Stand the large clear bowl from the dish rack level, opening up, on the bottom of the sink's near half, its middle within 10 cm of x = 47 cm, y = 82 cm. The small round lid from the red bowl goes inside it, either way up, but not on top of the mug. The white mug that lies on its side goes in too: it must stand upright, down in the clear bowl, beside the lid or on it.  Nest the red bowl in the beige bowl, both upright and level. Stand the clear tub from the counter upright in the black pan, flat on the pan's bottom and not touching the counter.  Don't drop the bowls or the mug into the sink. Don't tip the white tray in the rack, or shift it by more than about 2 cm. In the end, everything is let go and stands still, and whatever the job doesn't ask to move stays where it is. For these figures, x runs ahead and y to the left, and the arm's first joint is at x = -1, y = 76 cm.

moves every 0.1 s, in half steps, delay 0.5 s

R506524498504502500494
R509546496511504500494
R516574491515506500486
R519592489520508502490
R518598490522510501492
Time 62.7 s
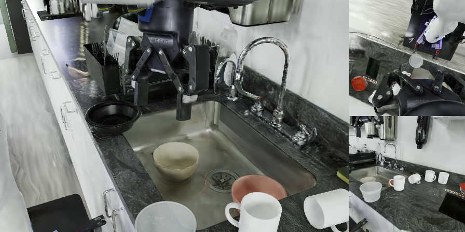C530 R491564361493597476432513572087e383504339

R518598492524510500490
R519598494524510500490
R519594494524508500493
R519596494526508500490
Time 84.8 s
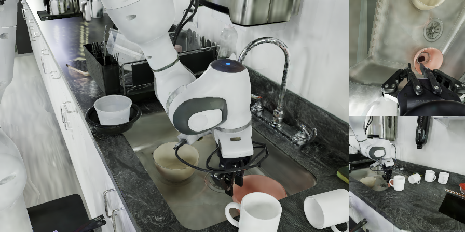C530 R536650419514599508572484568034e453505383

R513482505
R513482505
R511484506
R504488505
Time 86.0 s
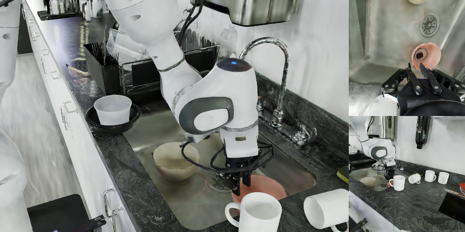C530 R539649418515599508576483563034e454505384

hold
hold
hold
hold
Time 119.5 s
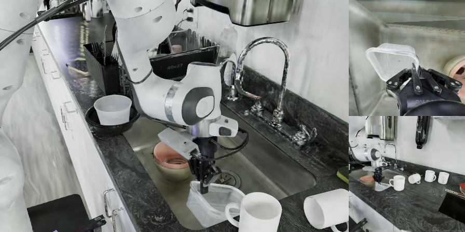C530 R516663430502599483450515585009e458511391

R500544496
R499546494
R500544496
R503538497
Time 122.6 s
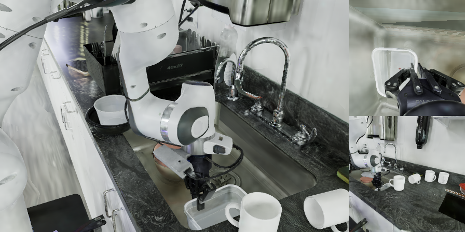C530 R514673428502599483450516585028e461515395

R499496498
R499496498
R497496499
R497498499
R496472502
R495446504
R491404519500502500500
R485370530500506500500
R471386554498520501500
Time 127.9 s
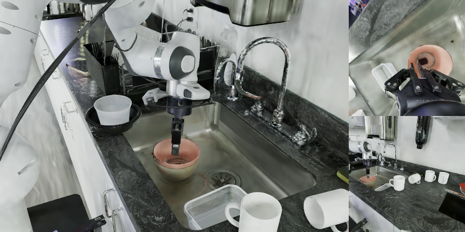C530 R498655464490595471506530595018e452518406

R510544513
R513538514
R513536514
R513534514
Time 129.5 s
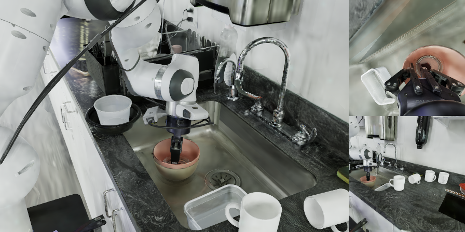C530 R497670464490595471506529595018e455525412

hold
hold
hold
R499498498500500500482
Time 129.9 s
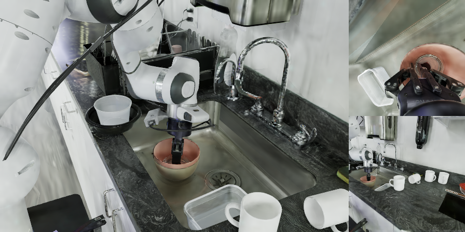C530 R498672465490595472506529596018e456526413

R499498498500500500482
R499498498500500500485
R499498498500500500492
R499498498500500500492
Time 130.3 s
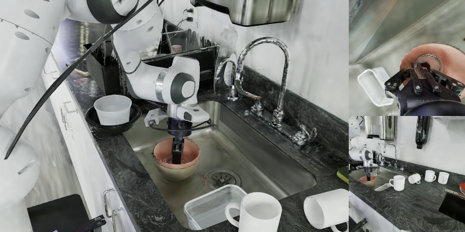C530 R498672465490595472507529595018e456527413

R499498498500498500492
hold
hold
hold
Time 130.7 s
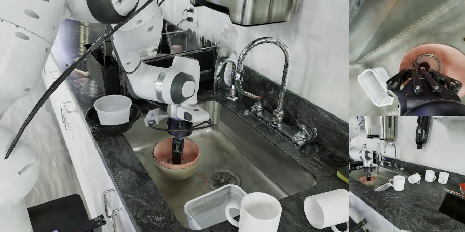C530 R498672465490595472507529596008e456526412

hold
R500476496
R500452496
R501410493
R501372487
R513362460501500502493
R527366436503500501493
R538408412505500502493
R545450398508498503493
R543482399509498505493
R545500407512498503493
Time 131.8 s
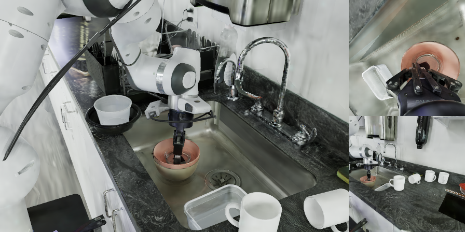C530 R501658466492596473508527596008e453520407

R543506414514498503493
R542502421514500503493
R543498423514500503493
R544496425516500502493
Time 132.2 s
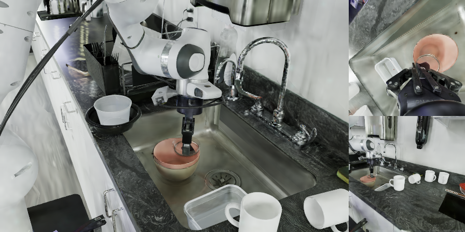C530 R509650453492597476508525597008e452512399

R544494429516500502493
R545496426518500501493
R545496426518500501493
R542496432516500502493
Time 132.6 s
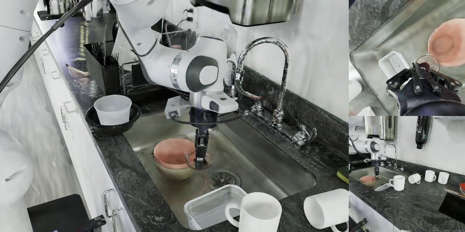C530 R516652442492598480508521597008e454511394

R528494449514500503493
R522494460512500502493
R517492469512500502493
R516492471512500502493
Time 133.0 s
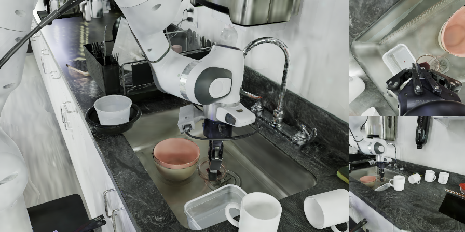C530 R525653431493599485508515599008e457510390

R515492474510500502493
R514492477509500501493
R511492480509500501493
R508494483509500501493
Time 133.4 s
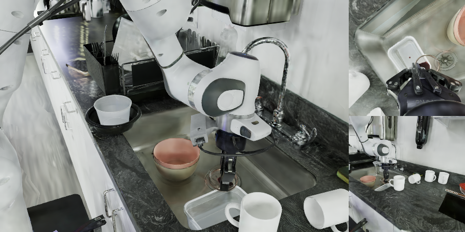C530 R530653422493599490509511599008e459509386

R508494483509500501493
R508494483507500501493
R507494486507500501493
R505494491507500501493
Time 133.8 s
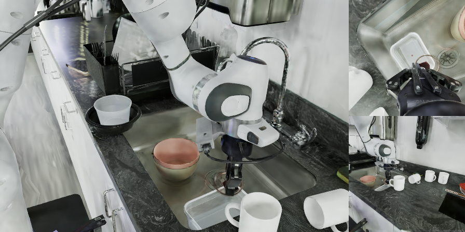C530 R533653419493599491509509599008e460509385

R502494495507500501493
R499494498506500499493
R500494500
R498494501
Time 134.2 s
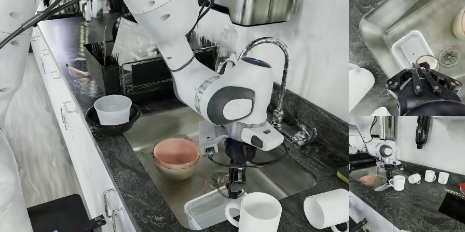C530 R534653417493599493509508599008e461509384

R498492501
R497492499
R497492499
R497494499
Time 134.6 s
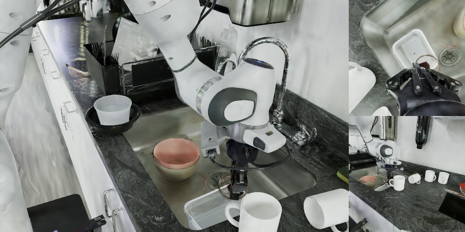C530 R535653416493600493509507599008e461509383

hold
hold
hold
hold
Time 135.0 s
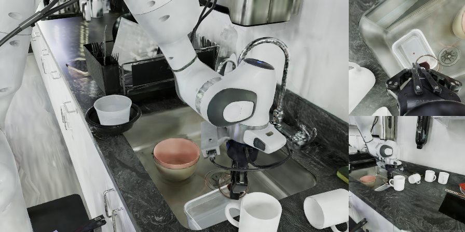C530 R535653416493600495509506599008e460509383

hold
hold
hold
hold
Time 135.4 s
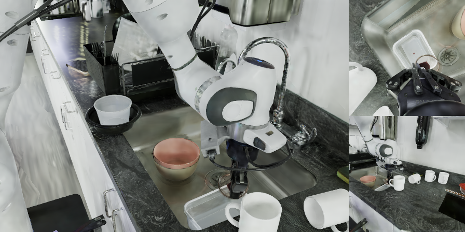C530 R535652416493600496509505600008e460508382

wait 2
R502520499
R502540499
R502568499
R502590499
R503586501
R504582500
R508570503
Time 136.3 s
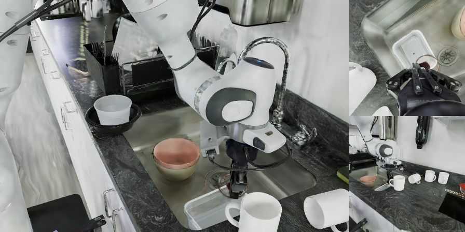C530 R534654416493600496509505600008e461510383

R513558505
R514548507
R514542507
R513536505
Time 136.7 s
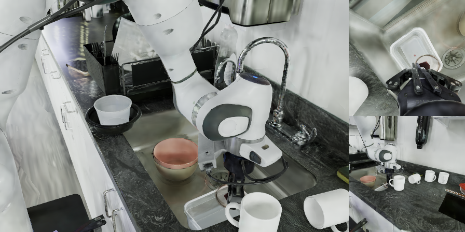C530 R533665415493600496509505599008e466514386

R513532505
R512526503
R511524504
R511526504
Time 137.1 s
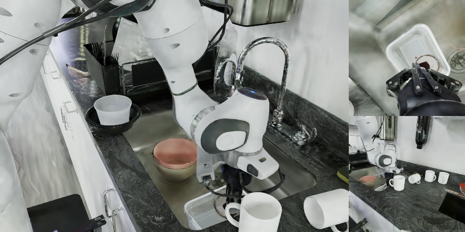C530 R533671415493600496509505599008e469517388

R509528505
R509526505
R511522504
R511516504
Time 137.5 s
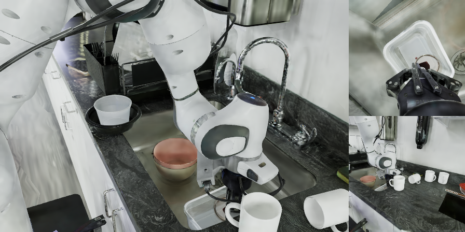C530 R533674415493600496509505599008e471519389

R511512504
R511510504
R508510503
R508510503
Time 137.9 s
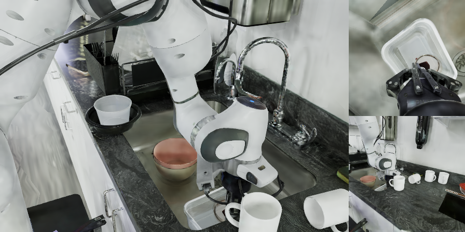C530 R533676415493600496509505599008e472520389

R505508502
R502508499
R499508498
R497508497
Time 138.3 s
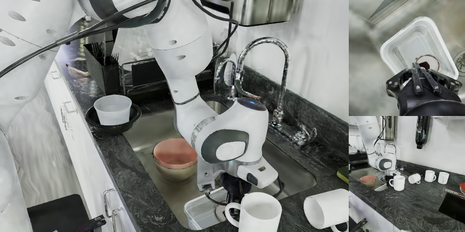C530 R534676416493600496509505599008e472521389

R497508497
R497508497
R497508497
R497508497
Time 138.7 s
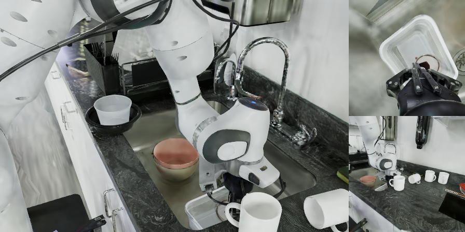C530 R535676416493600496509504600008e473522389

R497508497
R497508497
R497504497499500503514
R497502497499500503513
R497476497499500503512
R497444499
R497396499
R496350495500498500500
R499318487501492493510
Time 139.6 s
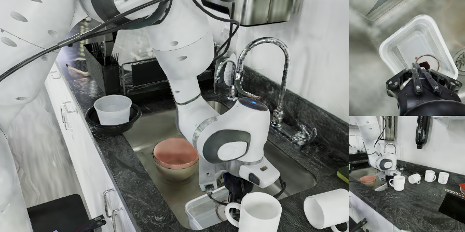C530 R535677416493600496509505600017e473521389

R495348483499492494510
R489348470499490487507
R491350463498484481511
R495340459498478475512
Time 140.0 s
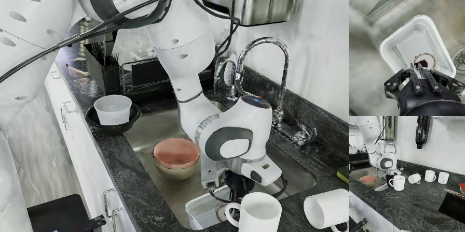C530 R537671417493600497509504600020e470519388

R504330448500474470522
R510326441503472466513
R524348420506470463526
R539372403507470460516
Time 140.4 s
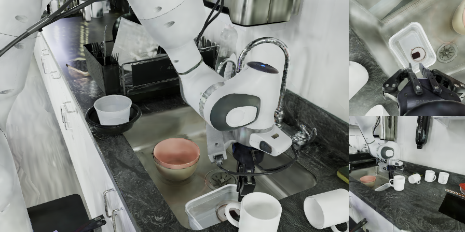C530 R541651418499600499505501600033e460508381

R541418393506472463523
R540456396504476468517
R533482410504480474508
R520492439503486481500
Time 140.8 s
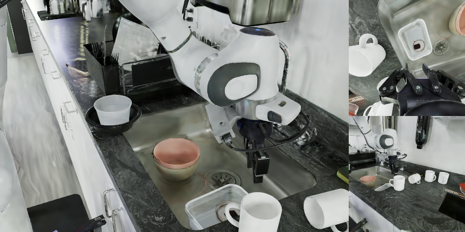C530 R547628412514599502492499600055e449500373

R518494451502488484509
R516494462503490486509
R517496464503490488507
R515496465502492488500
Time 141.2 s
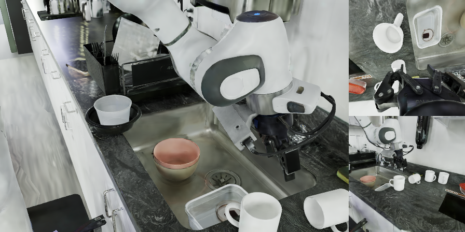C530 R558619395531595508478499598078e443497367

R511496469502494490500
R509496476501494491500
R507494482501496493500
R507492486501496493500
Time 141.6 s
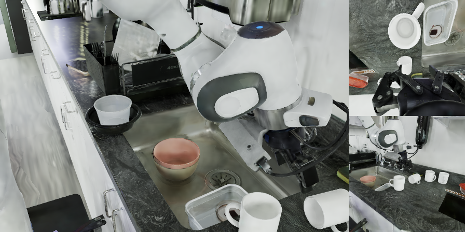C530 R561619390535593510474499597087e444497366

R508492488501496493500
R510490487501496493500
R507490491501496493500
R505490496501498493500
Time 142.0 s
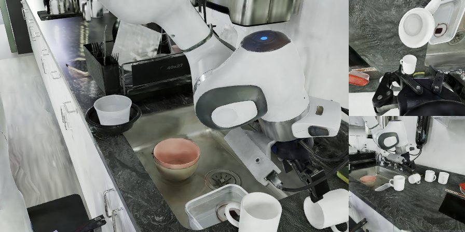C530 R564620385538592512471499596087e445498366

R502490499
R501490502
R499488503
R498488501
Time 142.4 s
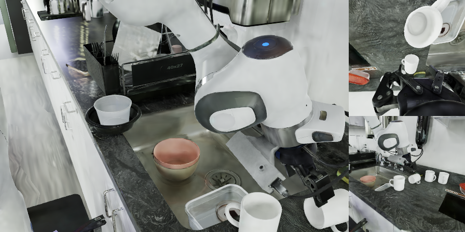C530 R565620383539591513470499595087e446498366

R497490499
R496492500
R493492499
R493494499
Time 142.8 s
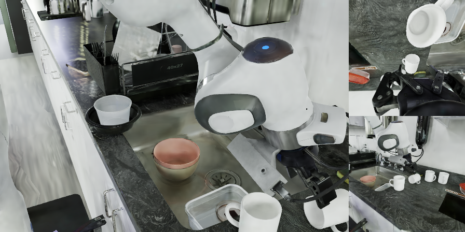C530 R565620383540591514469499595087e447498366

R493494499
R491496499
R494498501
R494500501
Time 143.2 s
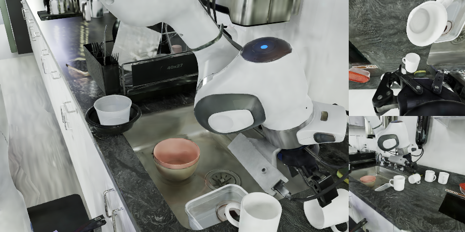C530 R566620383541590514469500595087e447498366

hold
hold
hold
hold
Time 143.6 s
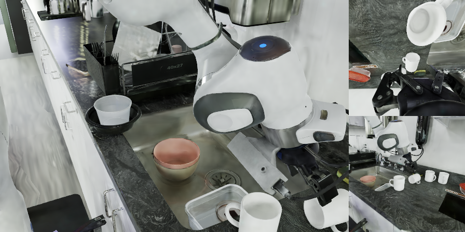C530 R565619383542590514469500595087e446498365

hold
R512518503
R520538507498502501500
R534562507
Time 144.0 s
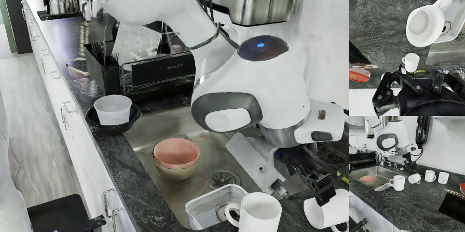C530 R565619383542590514469500595087e446498365

R545576509
R551580508498504501500
R551566507
R548558505
R544546505
R539540505
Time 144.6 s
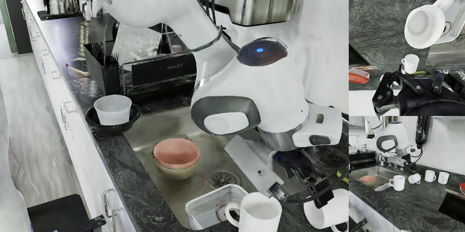C530 R566625384541590514470499595087e450500367

R535532505
R532530504
R530528504
R528528503
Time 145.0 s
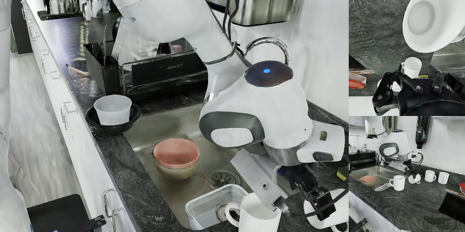C530 R569632385541590513471500596087e457503369

R528528503
R528530503
R525524502
R523520503
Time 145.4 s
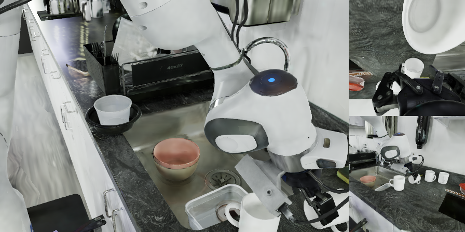C530 R571635385541590513471500596087e461505370

R520514502
R519512503
R518510501
R518510501
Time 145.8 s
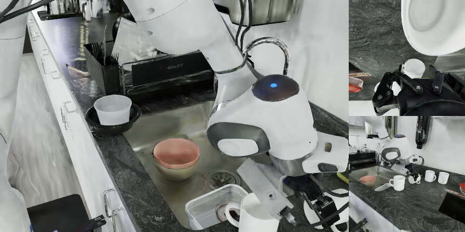C530 R572637386541590513471500596087e463507370

R515510500
R511510500
R506506499
hold
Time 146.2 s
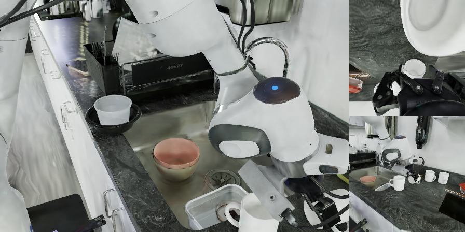C530 R573638386541590513471500596087e464507370

hold
R498496501
R496496502
R496496502
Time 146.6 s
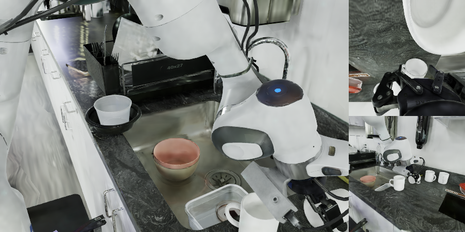C530 R575640386541590513471500596087e465508371

R496496500
R496496500
R496496500
R496496500
R496496500
R496496500500500500460
R496496500500500500460
R496498500500500500460
R496500500500500500460
R496500500501500502460
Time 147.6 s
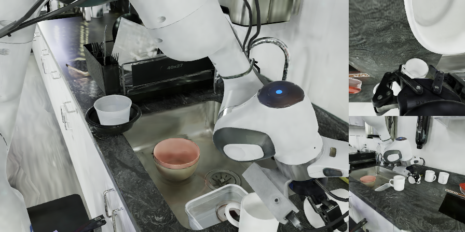C530 R575640386541590513471500596087e466509371

R496500500501500502460
R496500500500500500460
hold
hold
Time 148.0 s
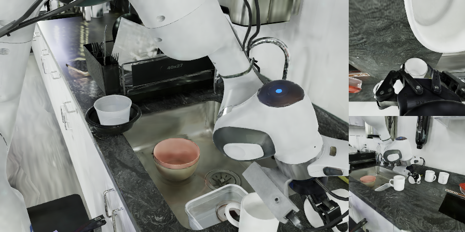C530 R575639386542590513471500596070e466509371

hold
hold
R498476501
R496450500
